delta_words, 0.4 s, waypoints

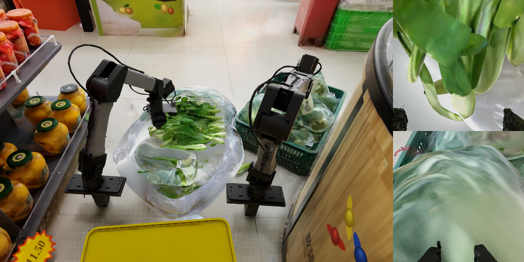R 416 564 876, 28 60 75, 92 5 -39, 19. L -184 785 919, -11 97 21, 40 24 -89, 65. Camera 917, 1 67 74, 100 -1 0

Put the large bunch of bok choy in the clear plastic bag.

R right 24 down 1 away 20 tipaway 6 cw 3 tipright 6 close 13 L open 1
